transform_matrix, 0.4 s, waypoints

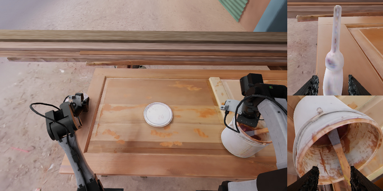R 269 -371 249, 17 -43 -89, 80 -47 38, 39. L 546 469 36, 98 -14 -17, -14 -99 1, 36. Camera -85 70 809, 65 1 -76, 2 -100 0
right matrix: 0.576 0.799 0.171 0.269 0.773 -0.465 -0.431 -0.371 -0.265 0.381 -0.886 0.249; gripper: 0.039
left matrix: 0.165 -0.145 0.976 0.546 -0.017 -0.989 -0.144 0.469 0.986 0.007 -0.166 0.036; gripper: 0.036

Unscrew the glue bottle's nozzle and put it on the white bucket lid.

right matrix: 0.572 0.803 0.169 0.269 0.775 -0.461 -0.433 -0.371 -0.269 0.379 -0.886 0.250; gripper: 0.040
left matrix: 0.169 -0.138 0.976 0.546 -0.013 -0.990 -0.138 0.469 0.986 0.011 -0.169 0.036; gripper: 0.000
